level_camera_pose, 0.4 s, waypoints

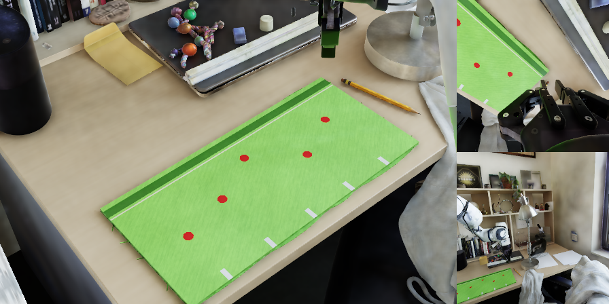R 151 615 839, 6 100 5, 12 -5 99, 25. Camera 701, -1 71 70, 100 1 0
R538654460506600505512495599025

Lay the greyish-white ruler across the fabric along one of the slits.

R516653475509599512456494589024
